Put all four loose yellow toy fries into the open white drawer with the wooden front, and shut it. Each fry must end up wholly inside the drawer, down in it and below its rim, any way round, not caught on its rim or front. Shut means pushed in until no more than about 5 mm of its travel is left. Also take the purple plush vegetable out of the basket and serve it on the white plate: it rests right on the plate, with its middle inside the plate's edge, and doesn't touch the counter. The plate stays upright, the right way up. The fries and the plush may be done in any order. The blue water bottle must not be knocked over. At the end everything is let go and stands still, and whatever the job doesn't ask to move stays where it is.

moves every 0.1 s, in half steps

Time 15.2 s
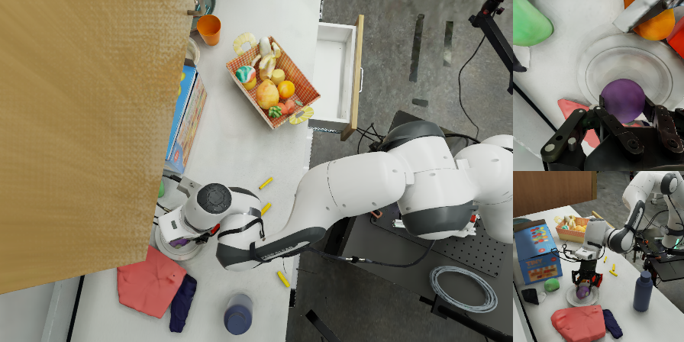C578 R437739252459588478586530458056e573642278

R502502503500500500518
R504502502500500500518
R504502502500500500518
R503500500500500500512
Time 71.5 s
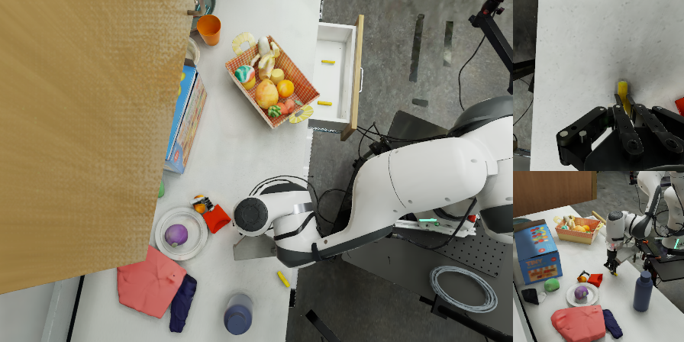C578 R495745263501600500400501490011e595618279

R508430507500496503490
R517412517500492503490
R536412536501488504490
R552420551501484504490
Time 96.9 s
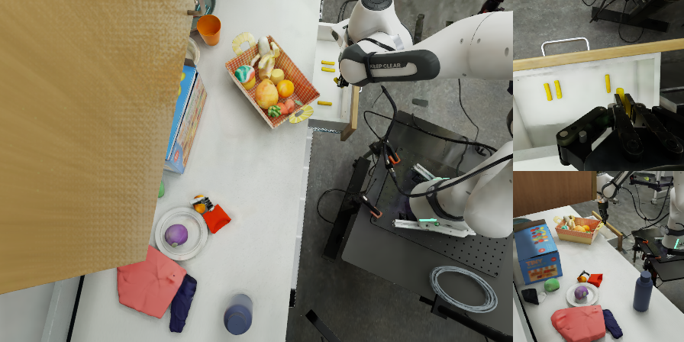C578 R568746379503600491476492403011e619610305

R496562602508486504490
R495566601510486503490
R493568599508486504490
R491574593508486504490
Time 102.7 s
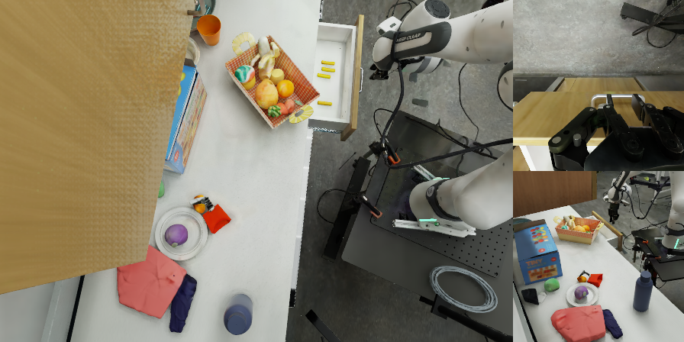C578 R603763396490599501486500401034e624614318

R508566494
R503554498
R500546503
R499540506
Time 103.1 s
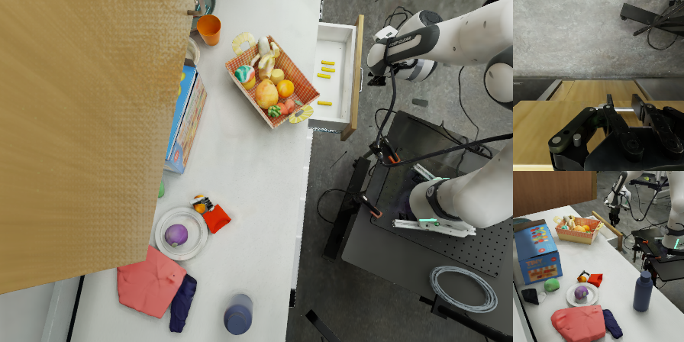C578 R604773395490599501487500401034e622618324

R499534506
R499530506
R501526504
R501524504
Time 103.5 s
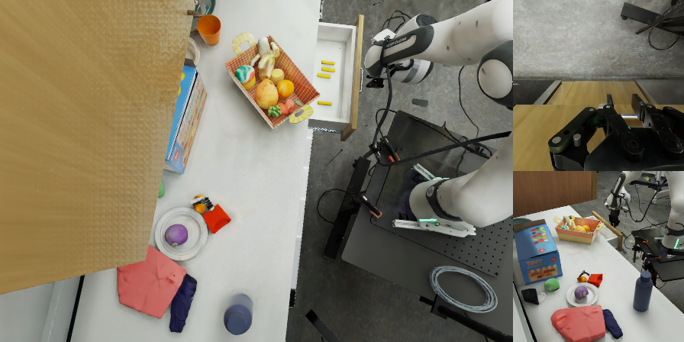C578 R604776395490599501487500401034e621621327

R501524504
R500522503
R498518504
R498512504
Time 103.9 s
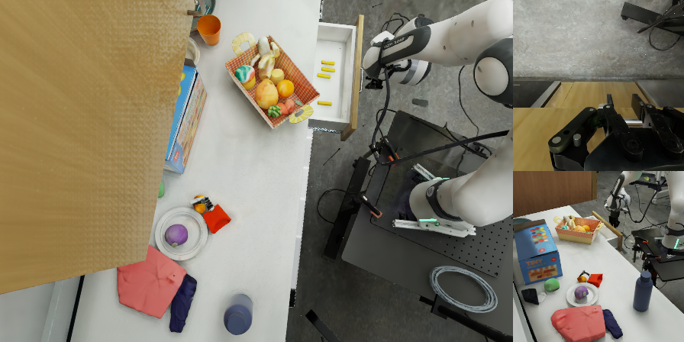C578 R604779395490599501487500401034e621622329

R498508504
R500504503
R500502503
hold
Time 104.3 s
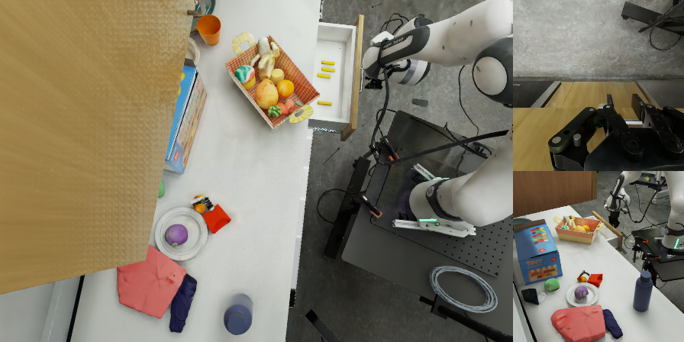C578 R604780395490599501487500401034e621623329

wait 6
R493500500
R487500502500500503500
R480500503
R477502502
R477502502500500503500
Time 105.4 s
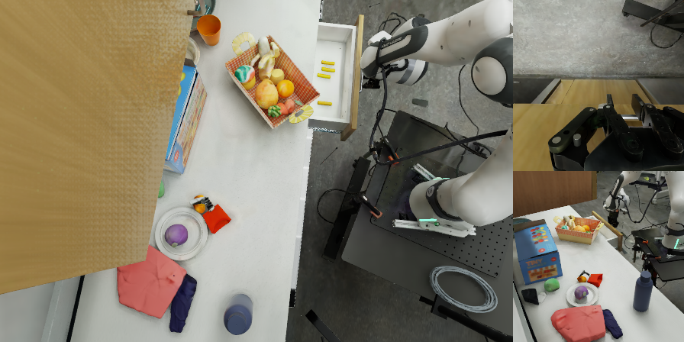C578 R601780396489599501487500401034e620623330

R477502502500502503500
R475502503501502504500
R474500505
R464500504499500506500
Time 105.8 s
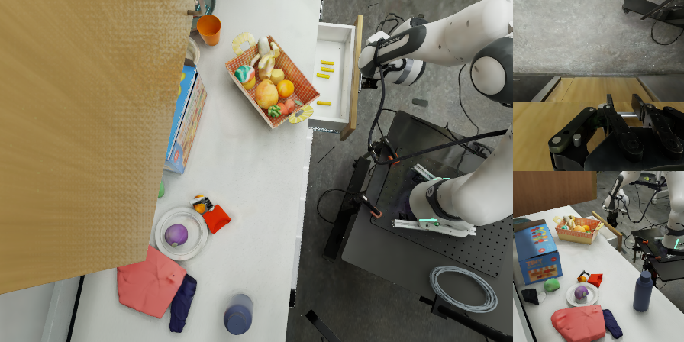C578 R599780396487599502487500401034e620624330

R455500506500500507500
R443500507500500507500
R434500509502500509500
R421500511500500510500
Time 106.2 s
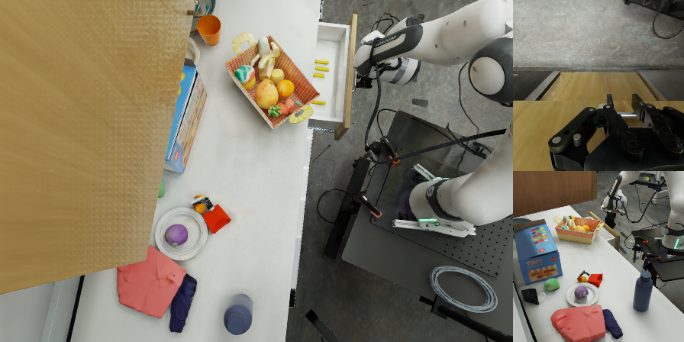C578 R594780397485599502487500401034e620624331

R412500512501500512500
R406500514499500513500
R403500514501500514500
R402500515501500514500
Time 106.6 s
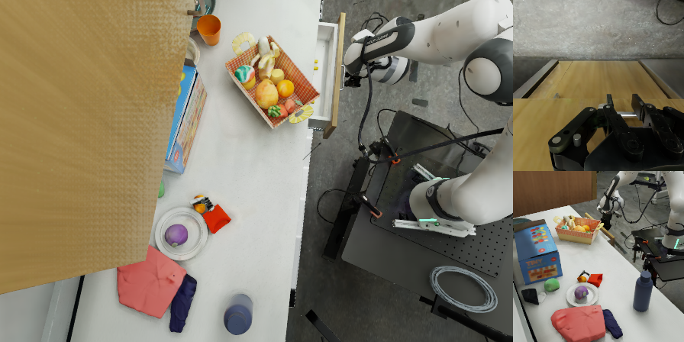C578 R583780398479598502487500401034e618626332

R403500514502500513500
R405500513501500512500
R408502513501500512500
R431500511500502510500
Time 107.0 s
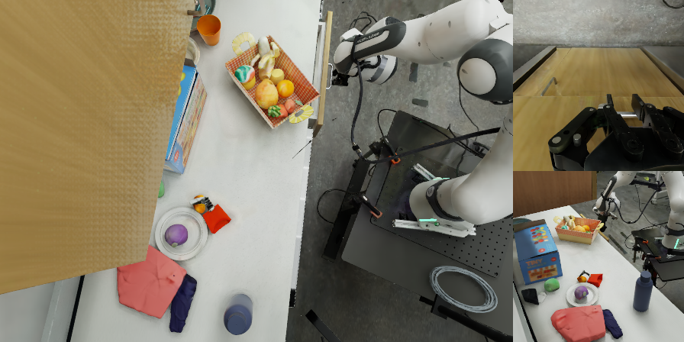C578 R570780400473596503487500401034e616629334

R438500511500502507500
R444500509500502507500
R460500507
R460500507
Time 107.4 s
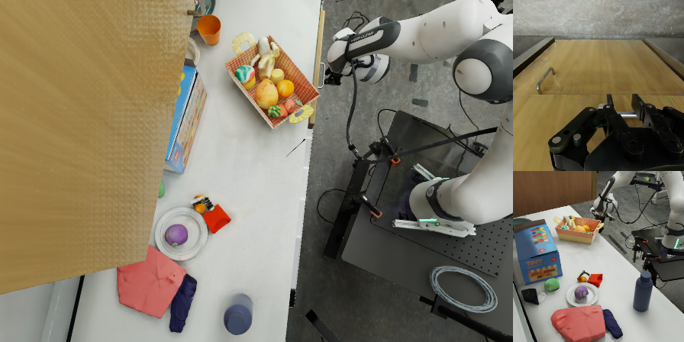C578 R563780401470595504487500401034e615631336

R462500506501502504500
R468500506
R466500505
R466498505500502503500
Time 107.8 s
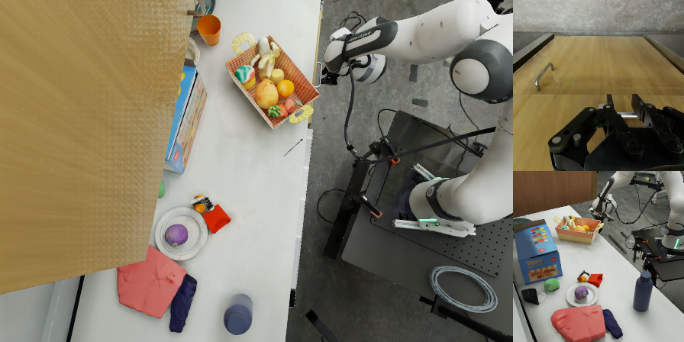C578 R560781402469595504488500401034e614632336

R471498504
R471498504500502503500
R470498502
R468498504498502504500
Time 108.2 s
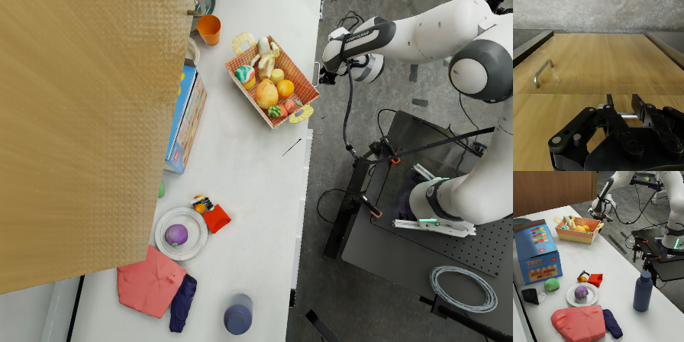C578 R558781402468595504488500401034e614633337

R467498502
R471498501
R476496501
R480496500
